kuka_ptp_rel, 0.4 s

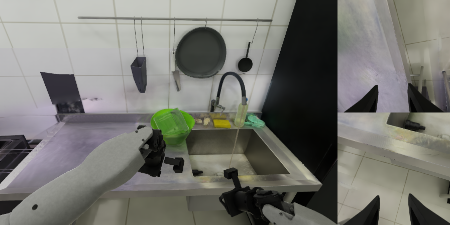R joints -18 -51 39 119 -79 -47 -38, 547 -160 88, 61 27 -75, 37 -93 -3, 35. L joints 48 38 -50 -109 -49 38 99, 586 110 191, 32 -1 -95, -92 22 -32, 36. Torso joints -246. Base. Head 0 29. Camera 152 61 675, 87 0 -49, 0 -100 1

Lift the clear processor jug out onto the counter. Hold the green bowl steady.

R: PTP_REL {A1 -8.06, A2 2.84, A3 0.39, A4 -1.94, A5 -14.83, A6 1.37, A7 -11.86}
R: GRIP(36.3)
L: PTP_REL {A1 8.50, A2 1.70, A3 -8.07, A4 3.59, A5 8.86, A6 -13.70, A7 -1.85}
L: GRIP(36.2)
